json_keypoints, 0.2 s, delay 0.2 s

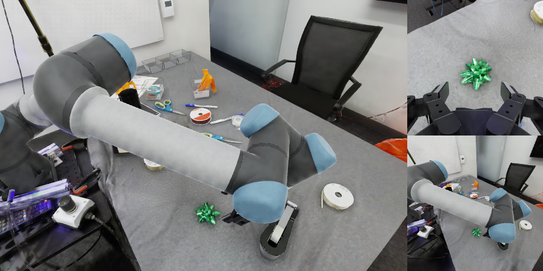R 470 -494 74, -52 39 -76, 61 79 -1, 76. Camera 271 -718 617, 39 62 -68, 82 -57 -5
{"arm": {"points": [532.6, -540.6, 165.9, 441.2, -532.1, 74.9, 499.5, -455.9, 74.0]}}

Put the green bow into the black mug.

{"arm": {"points": [507.7, -517.1, 124.3, 416.3, -509.0, 33.3, 474.7, -432.3, 32.5]}}
